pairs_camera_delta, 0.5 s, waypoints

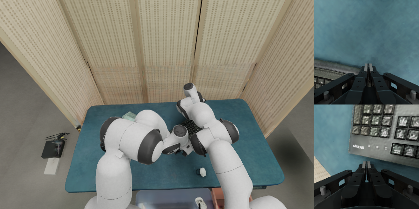R 332 34 1350, 37 48 80, -64 75 -16, 1. L 161 308 1105, 13 53 84, -70 65 -30, 2. Camera 1077, -3 -66 -75

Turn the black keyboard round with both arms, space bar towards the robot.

R: position x=+3 y=+3 z=+5 rotation rx=+1.3 ry=-0.3 rz=+0.3 grip=-1 | L: position x=+5 y=+6 z=+17 rotation rx=-0.4 ry=+0.5 rz=-0.5 grip=-2
